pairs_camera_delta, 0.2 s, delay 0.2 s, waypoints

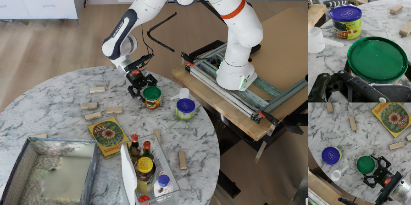R -10 -24 1359, 63 77 -14, -72 50 -47, 89. Camera 1018, 0 -68 -73

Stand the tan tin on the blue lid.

rotation rx=+0.2 ry=+0.3 rz=-0.2 grip=-43
